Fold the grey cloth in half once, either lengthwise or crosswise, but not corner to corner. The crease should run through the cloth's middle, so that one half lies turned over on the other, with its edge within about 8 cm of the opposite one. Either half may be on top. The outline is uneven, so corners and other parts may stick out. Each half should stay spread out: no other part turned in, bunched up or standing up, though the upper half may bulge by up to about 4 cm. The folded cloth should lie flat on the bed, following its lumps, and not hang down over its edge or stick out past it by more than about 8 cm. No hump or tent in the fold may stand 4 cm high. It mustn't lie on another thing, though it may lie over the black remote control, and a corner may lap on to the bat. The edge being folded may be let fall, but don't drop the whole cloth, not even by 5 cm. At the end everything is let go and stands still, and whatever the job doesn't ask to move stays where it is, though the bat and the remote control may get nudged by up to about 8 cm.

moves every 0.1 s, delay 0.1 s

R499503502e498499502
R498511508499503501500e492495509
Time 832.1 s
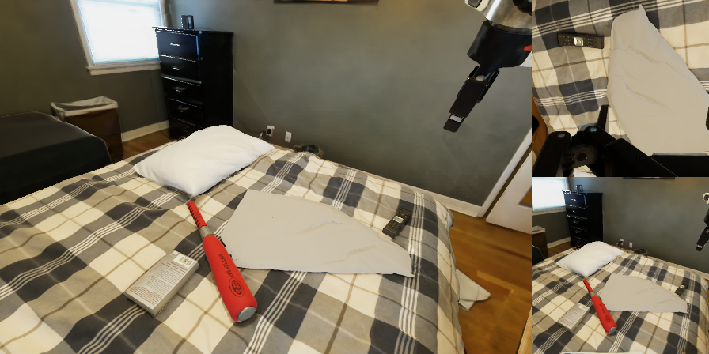C532 R600536369510596527434527429087e661467251

R495524518498507503500e483490519
R494540530497513505500e473485532
R494558540495518507500e463482547
R497575548493522508500e455481561
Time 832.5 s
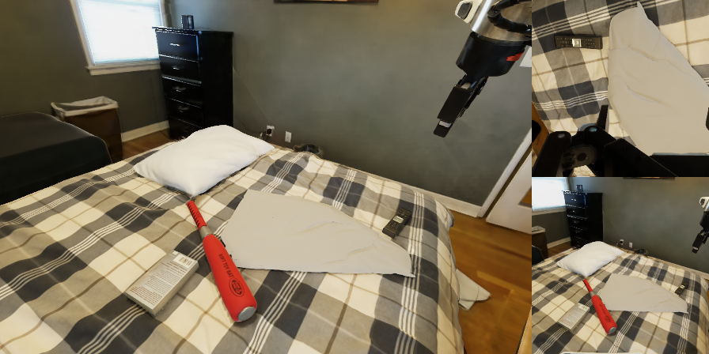C532 R599542373509596526430525433087e657465256

R502589552492527509500e451484575
R508602553492531509500e451490587
R516612551492534509500e454499597
R524619546492537509500e460509604
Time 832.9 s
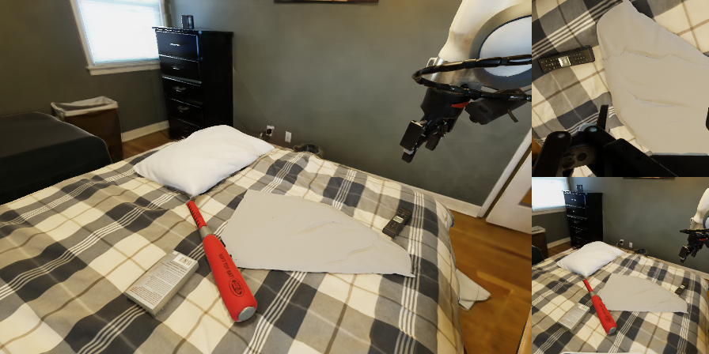C532 R600567386507598517413514452087e645461274

R532624539492539509500e467519607
R539624531493540507500e474529606
R544622522494539506500e483538603
R545616512495538505500e491545596
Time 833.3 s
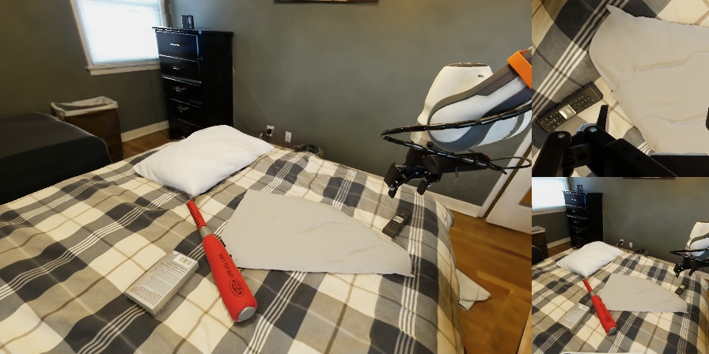C532 R611603395503600507401504487087e636465303

R543607503495536504500e498549585
R540595497496533503500e503549573
R533579494497529503500e506545559
R525561494498523502500e507538545
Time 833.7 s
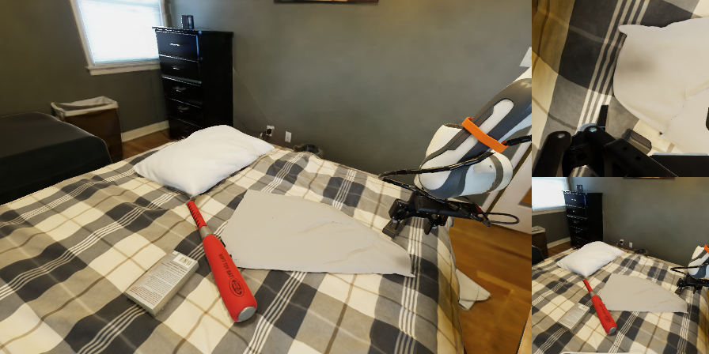C532 R626635394502600501402501521087e634477327

R516540497499516502500e506527529
R506521501500510501500e504515516
R500507504501506501500
R497500505501504501500
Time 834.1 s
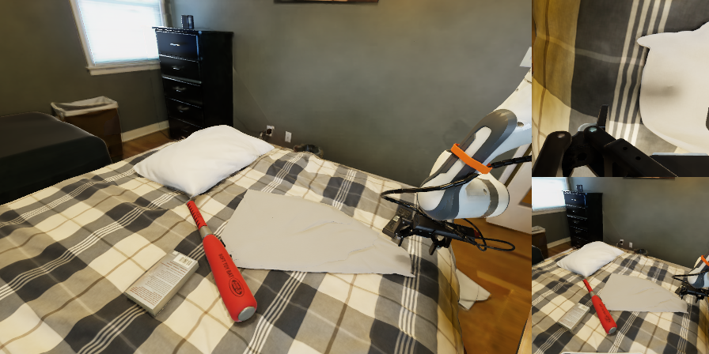C532 R632649392501600499406501535087e636486337

R497497504501503501500
R499498503501503501500
R500498503
R500498502
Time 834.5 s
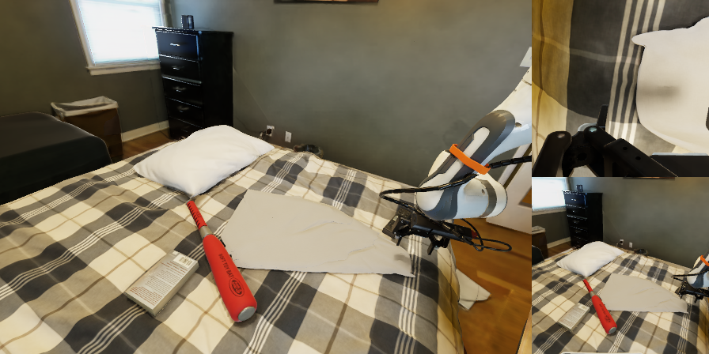C532 R631649392501600499407501537087e636486337

R500498501
hold
hold
hold
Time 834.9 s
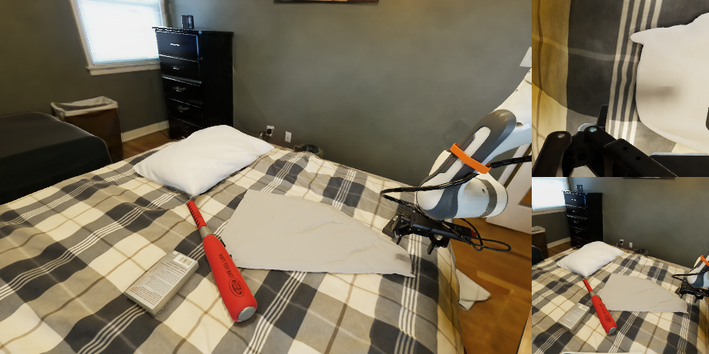C532 R632648393500600500408500538087e636486337

R503507501500500500463
R506516503500500500463
R507523504500500500465
R506527504500499500476
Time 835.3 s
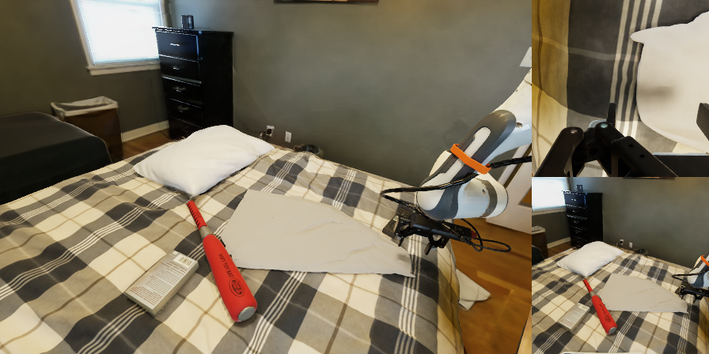C532 R632649393500600500408500539070e637487338

R504528504500499500485
R502522503500498500495
R501519503
R501516503
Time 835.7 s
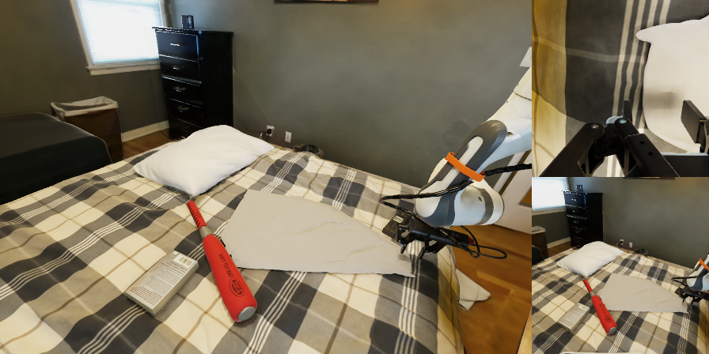C532 R633655393500600500408500540050e637491341

R501515503
R502515502
R502516502
R502516501
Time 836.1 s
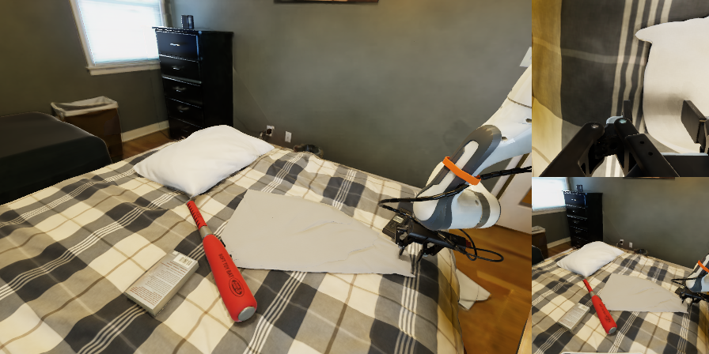C532 R633658394500600500408500540050e637494343

R502514501499498499460
R501511501499498499460
R501508502500498499460
R501506501500498499463
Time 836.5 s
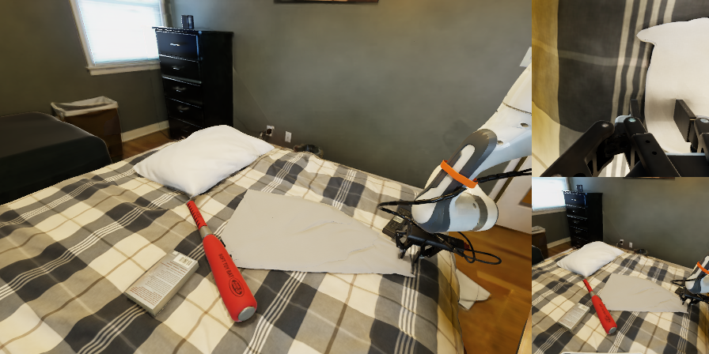C532 R633660394500600500408500540032e637495345

R501505501500498499473
R501505500500498499483
R501505501500498499491
R501504501500498499491
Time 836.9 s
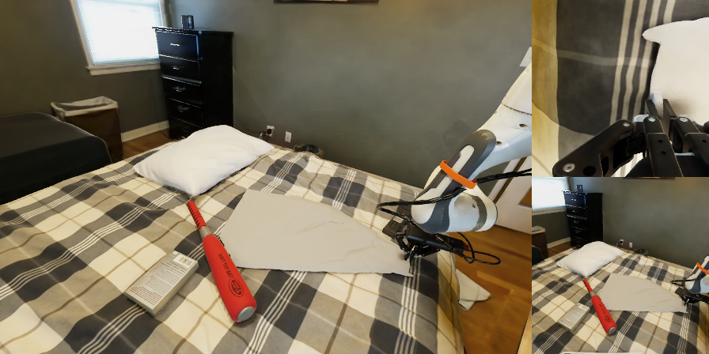C532 R633660394500600500408500540009e637496345

R501503501500498500491
R502503500
R502503500
R502503500
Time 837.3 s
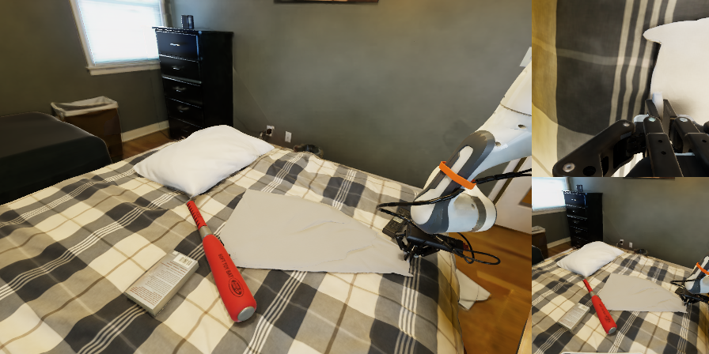C532 R633661394500600500408500539009e636496345

R502503500
R502502500
R501502500
R502502500
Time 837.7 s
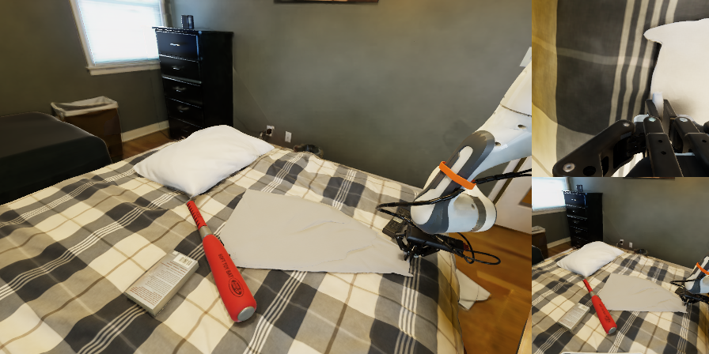C532 R633661394500600500408500538009e636496345

R502502500
R501502500
R501502500
R501502500
R502502500
R501502500
R501502500
R501502500
R501502500
R501502500
R501487500501500499491
R500471500502500499491
R494452501505500498491
R489435501506499498491
R478420498507499499491
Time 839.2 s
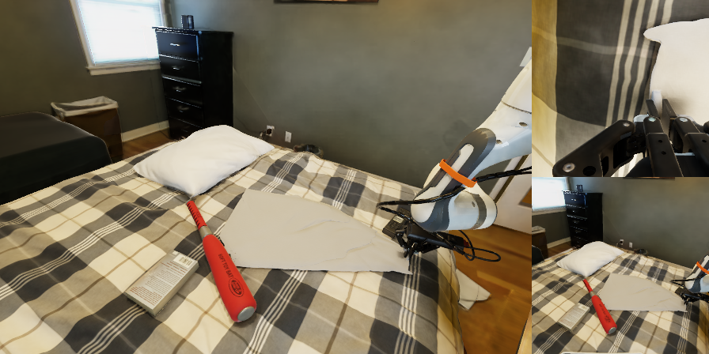C532 R633657397501600503407500537009e635494343

R480433492505500500491
R475430488504500501491
R472429487504500502491
R467424488504499503491
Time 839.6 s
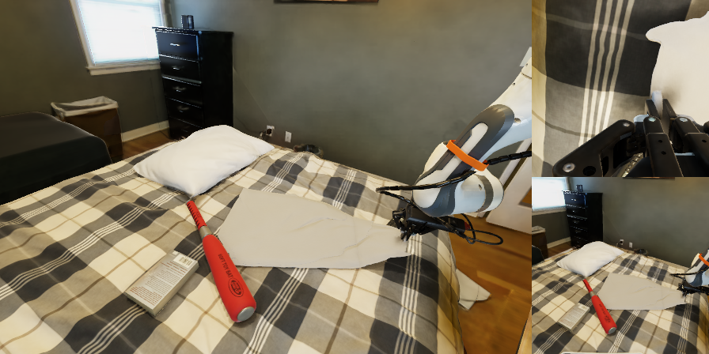C532 R626641401501599511405497532009e632483333

R461420490504498506491
R458418490504498508491
R456420490503498510491
R457422491503497511491
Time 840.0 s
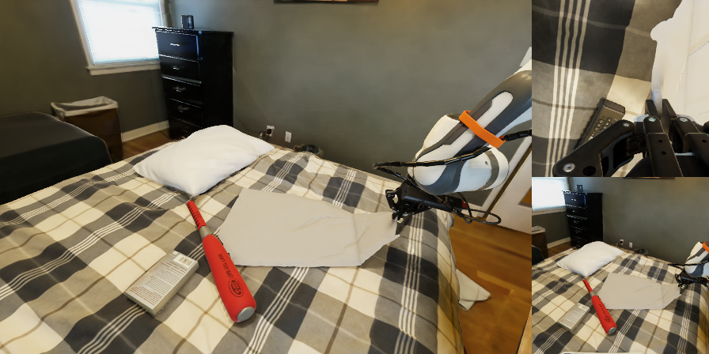C532 R613621404495598518404490527009e632473320

R457427492503496512491
R455430493503495513491
R450436496502495513491
R445441500502495514491
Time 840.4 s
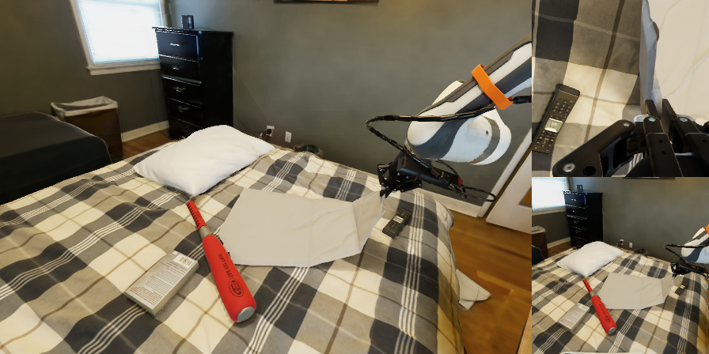C532 R598602406482596523405477522009e634467308

R447451501501495513491
R451460501501496512491
R454467501500496511491
R466476498500497509491
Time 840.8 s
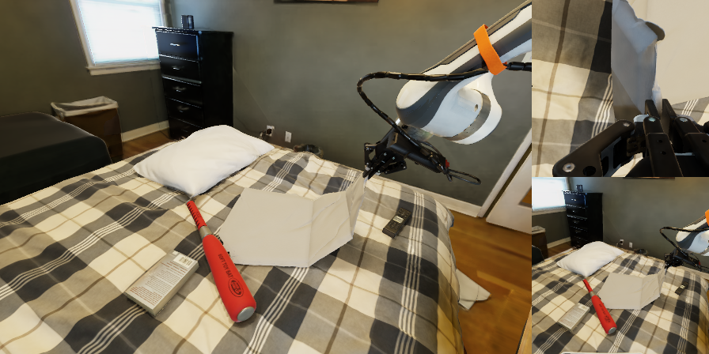C532 R583590409470592525408465517009e633465303

R464479499500497509491
R460482501499497509491
R453482503499497510491
R460486502499497508491
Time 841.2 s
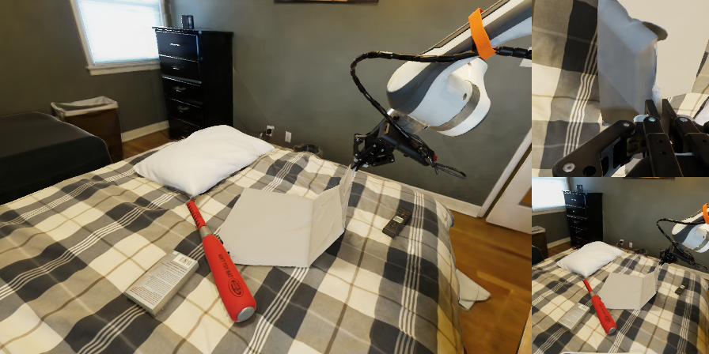C532 R573585411463589526410459513009e631465304

R458489503499497509491
R456491503499497509491
R451492505500497510491
R459493504500497508491
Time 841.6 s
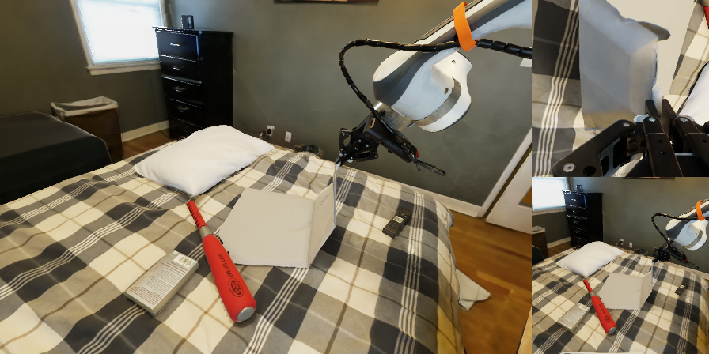C532 R561583413456586526413452511009e629467307

R458496505500498508491
R456498507501498508491
R450500509501498509491
R459499507501498507491
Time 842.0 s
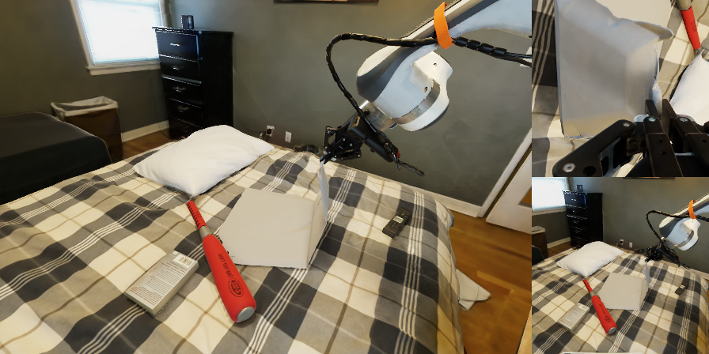C532 R550583415450583525416447508009e627470313

R458503507500499507491
R457506508500499507491
R452508509501499508491
R460505507501499507491
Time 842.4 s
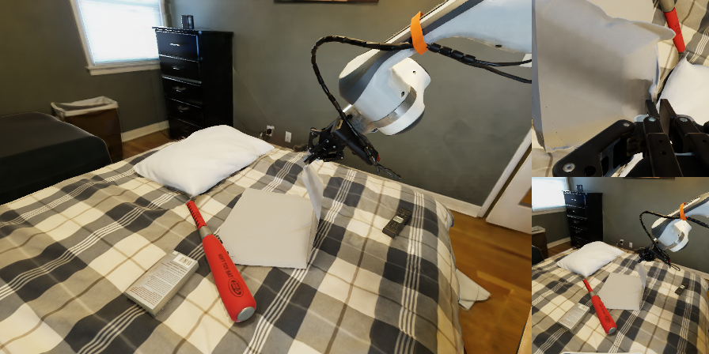C532 R539586418445580524418442506009e624474320

R459509507500499506491
R458511507500499506491
R454514508500499506491
R462510506500499505491
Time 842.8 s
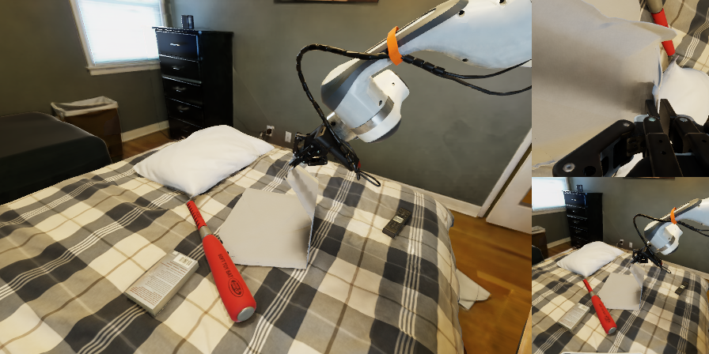C532 R528591420442578523421439504009e621481327

R462513507500499505491
R462516508500499505491
R458519508500498505491
R465514506500499504491
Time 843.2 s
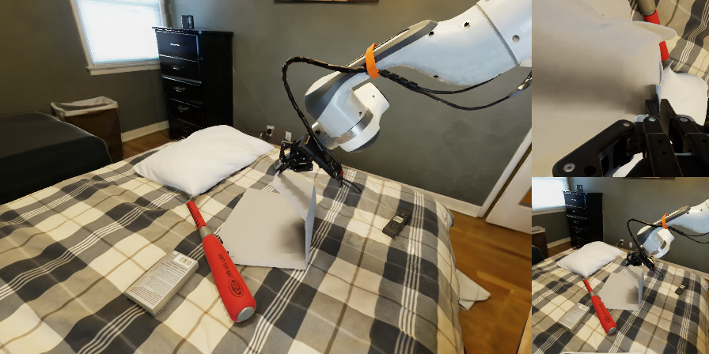C532 R519597422439576522423437503009e616488333

R465517507500499503491
R464519507500498502491
R462523508
R469518507
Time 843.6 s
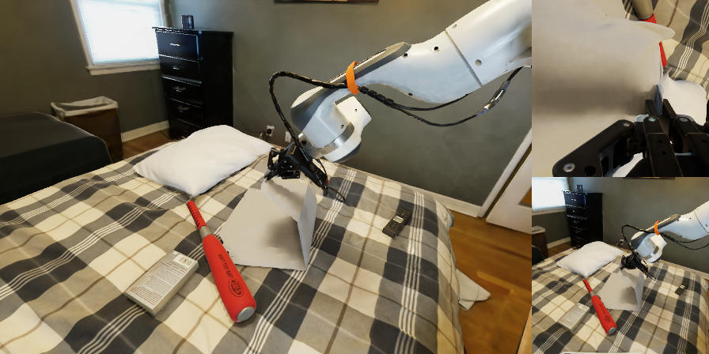C532 R510605424437575521424435501009e612497338

R470522507498500501491
R472527507
R470531508497500501491
R473522506497500502491
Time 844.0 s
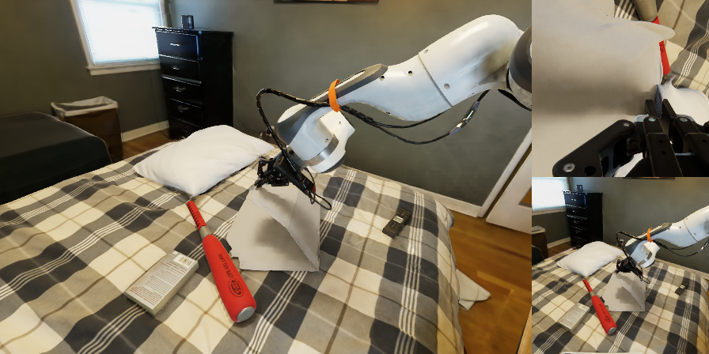C532 R503615425437575520423436500009e606507341

R472523507497499502491
R471523507496499502491
R469526508495499503491
R472518506496499503491
